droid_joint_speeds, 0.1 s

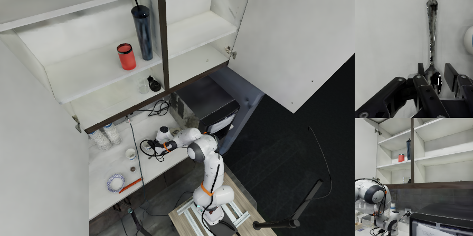R joints -26 34 32 -121 -10 155 89, 590 107 61, 6 23 -97, 98 16 10, 33. Camera -36 291 1530, 47 -30 -83, -53 -85 0

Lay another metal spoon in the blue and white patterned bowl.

[0.05, 0.06, -0.05, 0.01, -0.05, 0.08, 0.02, 0.64]
